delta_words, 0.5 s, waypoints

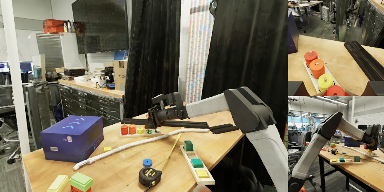R 15 346 765, -80 33 50, 52 -1 85, 32. Camera 393, -1 23 97, 100 2 0

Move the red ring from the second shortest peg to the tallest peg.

R right 1 up 41 near 3 tipaway 3 ccw 1 tipleft 2 close 13
